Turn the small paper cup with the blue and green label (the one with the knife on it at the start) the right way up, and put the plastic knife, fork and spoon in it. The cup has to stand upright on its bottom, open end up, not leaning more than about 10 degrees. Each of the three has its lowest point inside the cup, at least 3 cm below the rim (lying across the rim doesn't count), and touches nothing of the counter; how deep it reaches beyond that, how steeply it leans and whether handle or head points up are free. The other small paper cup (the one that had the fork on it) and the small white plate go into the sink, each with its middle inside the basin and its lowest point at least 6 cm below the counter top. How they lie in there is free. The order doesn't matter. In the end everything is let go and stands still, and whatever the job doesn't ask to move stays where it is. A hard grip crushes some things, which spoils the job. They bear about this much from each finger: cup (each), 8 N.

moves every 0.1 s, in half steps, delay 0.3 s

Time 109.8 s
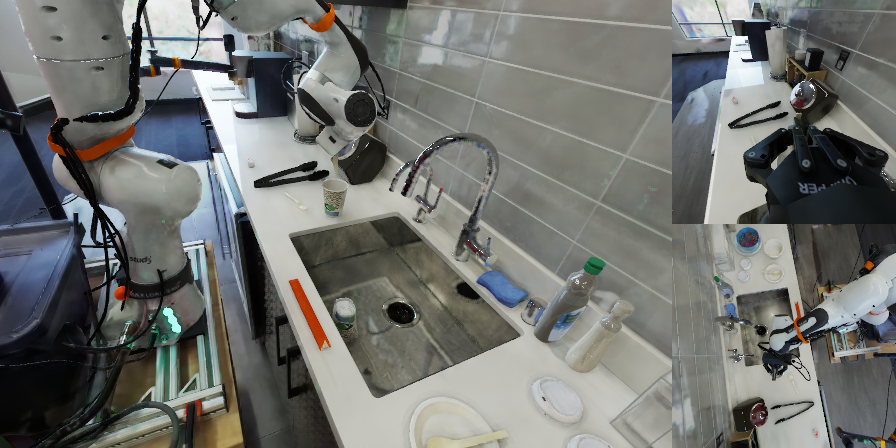C535 R512588500490547588599500511008e438490390

R498510499
R498524499
R498552499
R501578498
R502572501
R504582499
R504582501
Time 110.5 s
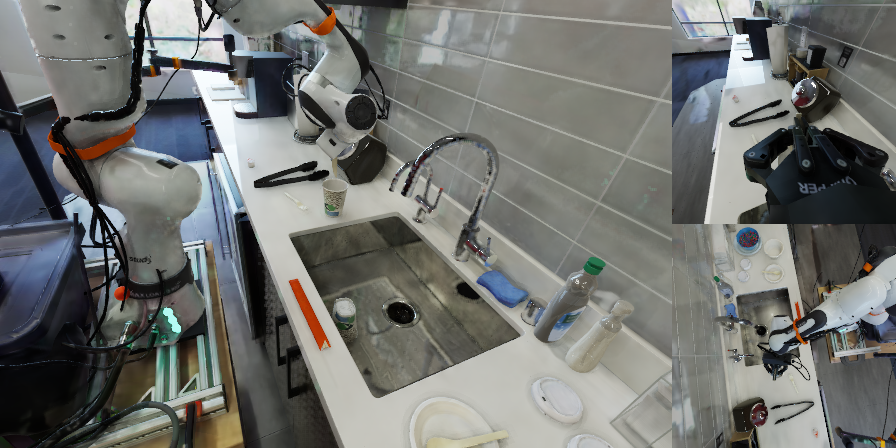C535 R512592500489548587599501512008e438490392

R506574502
R508568502
R510558503503502495493
R511548505503504495493
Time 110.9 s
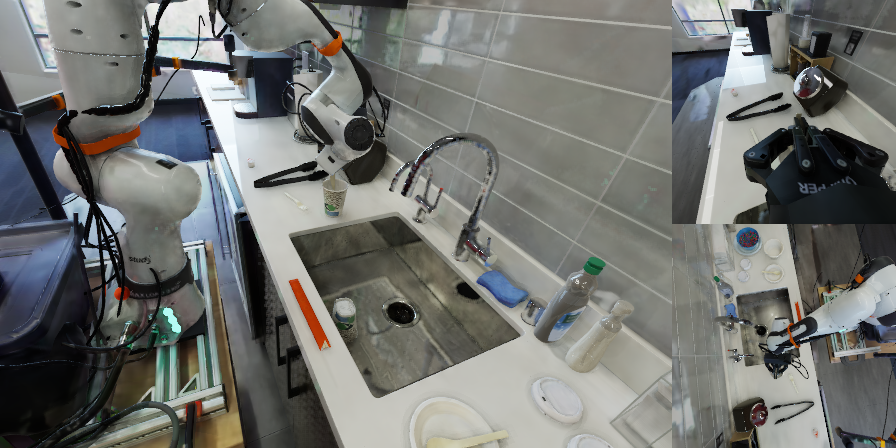C535 R511604499488548587599502512008e442493400

R511538507503504495493
R511524507503504495493
R509518506503502495493
R509514506503502495493
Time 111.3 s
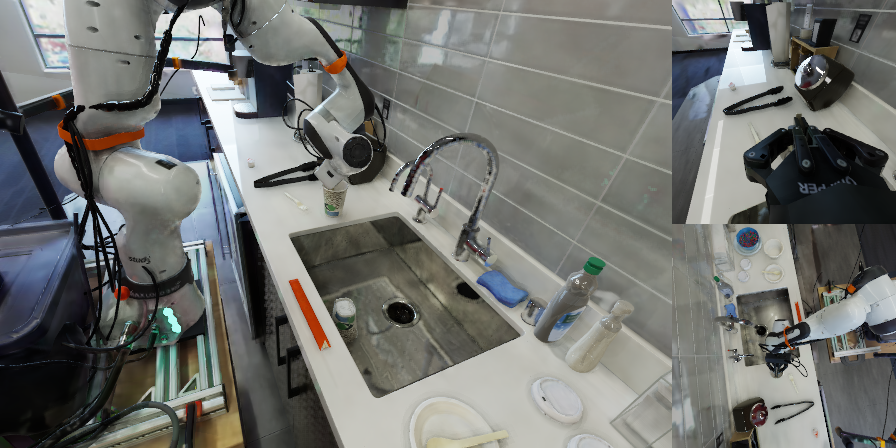C535 R511613499488548587599503513008e444496406

R509516504503504495493
R509518504503504495493
R509514504503504495493
R509512504503504495493
